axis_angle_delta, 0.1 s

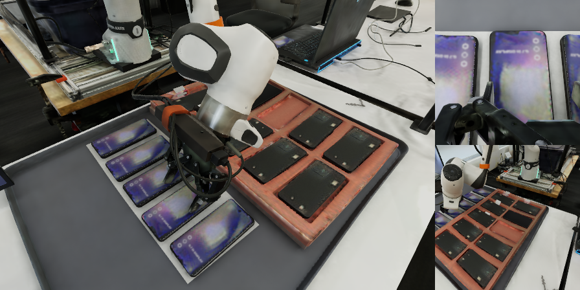R 604 -308 31, -8 -58 -81, -99 10 2, 86. Camera 858 -480 466, -47 54 -69, 74 67 2

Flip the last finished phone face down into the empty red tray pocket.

position: 1.0 -0.8 -1.3; rotation: 0.29 -0.87 0.39 1.6; gripper: 8.6
